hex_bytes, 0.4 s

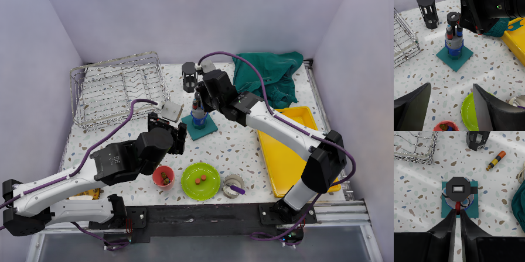R 20 730 538, -37 57 73, 89 0 45, 6. L -67 660 373, 34 36 87, 93 1 -37, 56. Camera 961, 0 87 49, 100 0 0

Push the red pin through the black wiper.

82980983C800800800FFF800800800800800800586
